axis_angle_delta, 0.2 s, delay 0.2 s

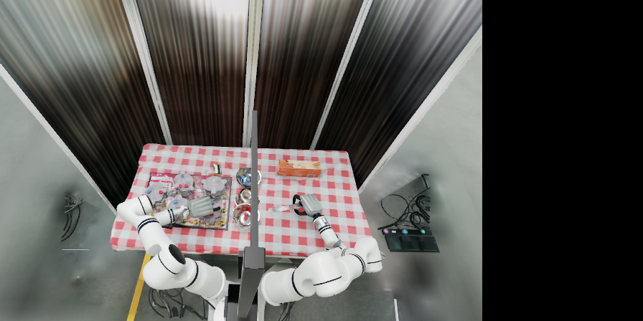R 414 -227 75, 7 74 -67, 89 26 37, 24, tips -22 99 110, -39 120 136, -35 88 77, -47 85 61, -66 89 51. L 359 188 85, 23 -14 -96, 23 -95 19, 97, tips 9 74 136, 22 157 141, 29 86 94, 42 85 73, 60 88 60. Camera -195 20 1352, 56 2 -83, 7 -100 2

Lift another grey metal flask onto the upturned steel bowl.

right position: 0.0 0.0 0.0; rotation: -0.53 -0.74 0.43 0.1; gripper: 0.0; thumb: 0.0 0.0 0.0; index: 0.0 0.0 0.0
left position: 0.3 -1.1 -1.6; rotation: 0.97 0.22 0.06 6.3; gripper: 10.3; thumb: 0.0 0.1 0.0; index: 0.0 0.0 0.0
